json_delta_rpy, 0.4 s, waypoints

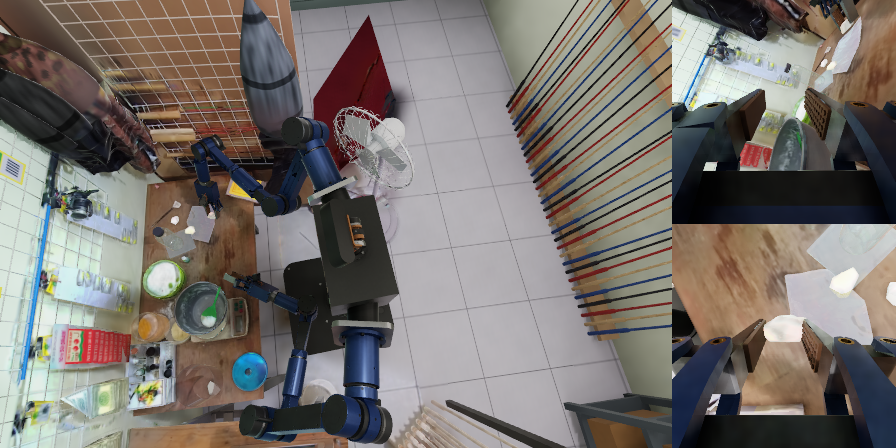R 466 -406 87, 16 37 -91, 85 -53 -7, 36. L 381 -85 214, 81 -58 -9, -30 -27 -92, 41. Camera 47 254 1516, -7 -34 -94, -98 19 0

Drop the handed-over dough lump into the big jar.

{"right": {"position": {"x": -21.3, "y": 38.5, "z": 10.5}, "rotation": {"roll": 1.6, "pitch": -3.7, "yaw": 26.0}, "grip": 0.44}, "left": {"position": {"x": -7.8, "y": -80.2, "z": -32.7}, "rotation": {"roll": 10.5, "pitch": -2.2, "yaw": -16.1}, "grip": 0.53}}
